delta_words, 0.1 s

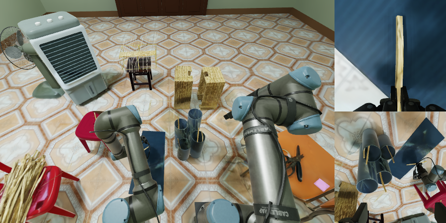R 287 548 447, -38 89 26, -79 -16 -59, 87. L -275 1278 602, 1 100 -1, 65 -1 -76, 8. Camera 1315, -1 76 65, 100 2 0

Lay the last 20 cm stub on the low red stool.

R right 0 tipaway 0 open 1 L up 4 away 1 tipaway 0 close 7
